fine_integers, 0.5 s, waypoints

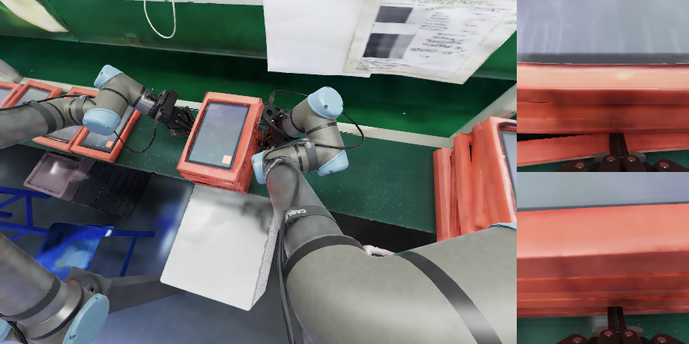R 625 -44 67, 0 61 -79, 100 0 0, 0. L 626 198 68, 1 -62 -79, -100 -1 0, 0. Camera 274 -212 739, 34 21 -92, 25 -96 -12
62495,-4446,6716,-18452,-18373,-6279,0,62604,19834,6824,18439,-18343,6409,7

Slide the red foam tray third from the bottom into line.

62455,-3962,6502,-18537,-18308,-6278,0,62535,19406,6749,18442,-18335,6420,28
